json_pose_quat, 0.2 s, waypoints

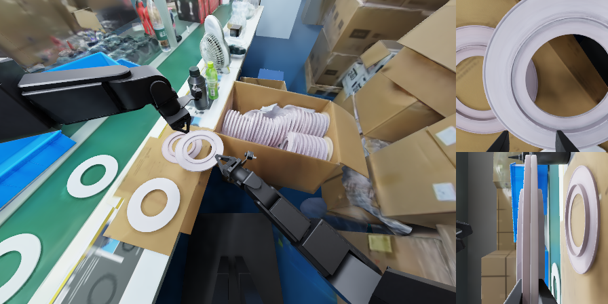R 451 63 97, 66 75 -2, -2 -1 -100, 8. L 519 179 195, 6 -11 -99, -78 -63 3, 31. Base. Camera 218 25 543, 50 0 -87, 0 -100 0
{"right": {"position": [0.451, 0.063, 0.097], "rotation": [0.656, -0.666, 0.255, -0.246], "gripper": 0.008}, "left": {"position": [0.519, 0.179, 0.195], "rotation": [0.040, 0.901, -0.429, 0.050], "gripper": 0.031}, "base": [0.000, 0.000, 0.000]}

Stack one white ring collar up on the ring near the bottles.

{"right": {"gripper": 0.000}, "left": {"position": [0.543, 0.171, 0.162], "rotation": [0.027, 0.904, -0.427, 0.013], "gripper": 0.030}}
